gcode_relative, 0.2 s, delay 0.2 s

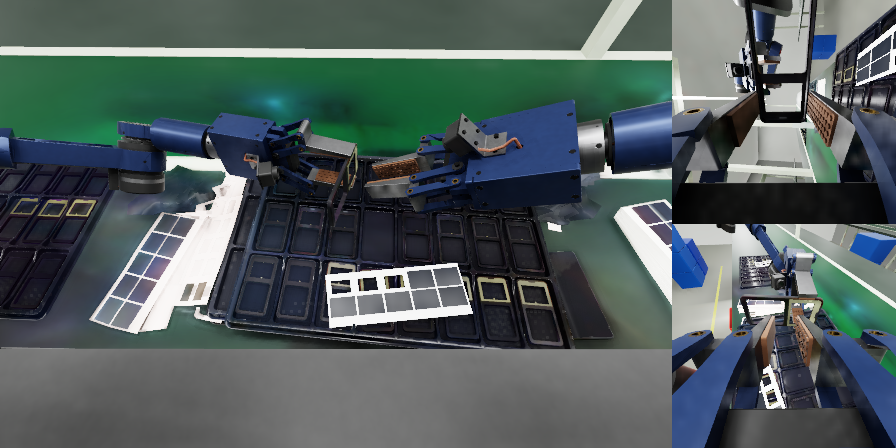R 269 -50 250, 28 81 -52, 95 -31 3, 22. L 310 -8 227, -30 -95 7, -2 -7 -100, 48. Base. Head 0 57. Camera 22 2 533, 55 1 -84, 0 -100 -1

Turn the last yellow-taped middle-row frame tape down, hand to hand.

T1 G91 G1 X-3.9 Y-9.1 Z-5.6 A-4.9 B1.1 C1.2 S26.1
T2 G91 G1 X2.7 Y-4.7 Z-9.6 A5.6 B-1.5 C0.8 S42.7
